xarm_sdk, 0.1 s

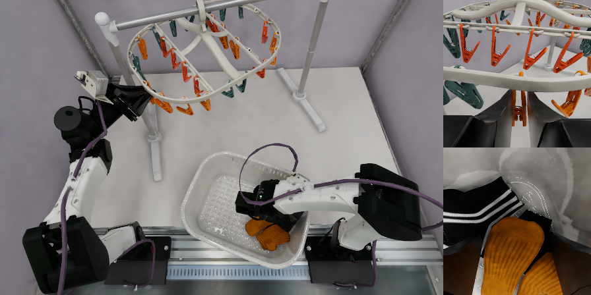R 113 -130 31, 38 -34 -86, -66 -76 1, 76. L 351 234 354, 69 -69 20, -71 -70 2, 15. Camera -113 10 856, 49 4 -87, 0 -100 -4
right.set_servo_cartesian([113.0, -130.2, 31.3, 179.5, -30.8, -40.7])
right.set_gripper_position(726)
left.set_servo_cartesian([350.7, 234.3, 353.7, 5.1, -78.5, 129.8])
left.set_gripper_position(141)

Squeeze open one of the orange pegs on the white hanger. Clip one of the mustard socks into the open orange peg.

right.set_servo_cartesian([113.1, -130.2, 31.3, 179.3, -30.8, -40.5])
right.set_gripper_position(717)
left.set_servo_cartesian([350.1, 234.5, 354.4, 5.8, -78.5, 128.9])
left.set_gripper_position(0)
